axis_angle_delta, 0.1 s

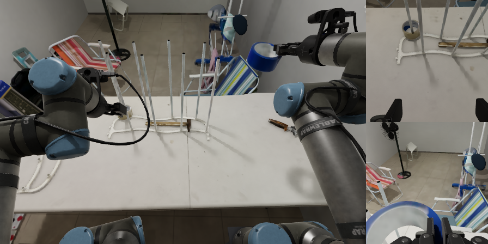R 516 -358 596, 86 25 -45, 26 -97 -4, 13. L 376 227 422, 46 0 -89, 0 -100 1, 88. Camera -60 -19 927, 62 -2 -78, -2 -100 1

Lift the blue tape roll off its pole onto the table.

right position: -2.5 -5.6 -4.2; rotation: 0.06 -0.01 -1.00 2.4; gripper: 0.0
